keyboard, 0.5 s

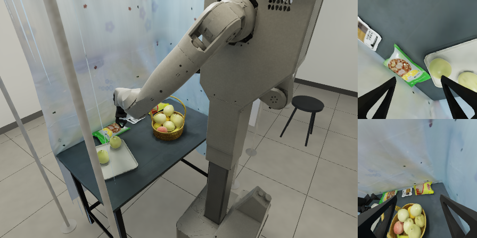R 48 596 1455, -74 34 57, 66 31 68, 89. L -360 849 1212, -11 98 16, 9 17 -98, 89. Base. Camera 1003, 0 56 83, 100 0 0

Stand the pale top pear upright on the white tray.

L> d25 r19 w55 k1 q4 l3
